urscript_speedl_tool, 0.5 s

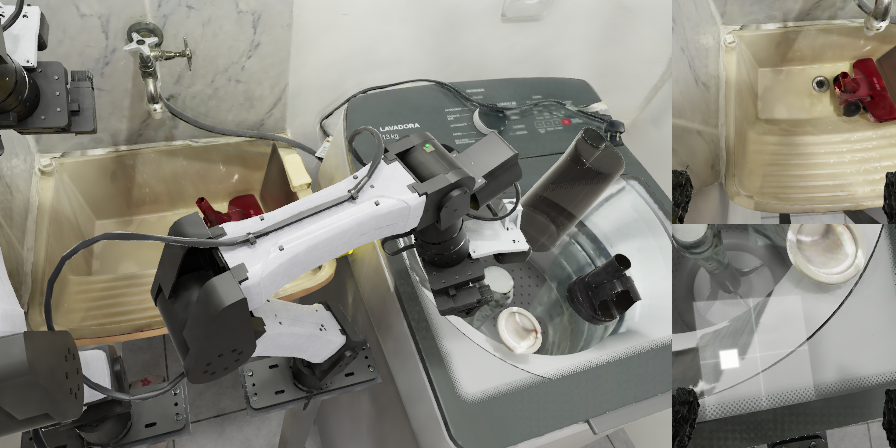R 246 531 349, 47 88 3, 14 -4 -99, 93. L -284 391 433, -13 81 57, 98 0 22, 94. Camera 921, 11 77 63, 99 -14 0

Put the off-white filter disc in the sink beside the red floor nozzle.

speedl(in_tool([0.020, 0.057, 0.009, -0.09, 0.08, 0.20]), a=5) # right
rq_move(0) # right
speedl(in_tool([0.000, 0.000, 0.000, 0.00, 0.00, 0.00]), a=5) # left
rq_move(0) # left
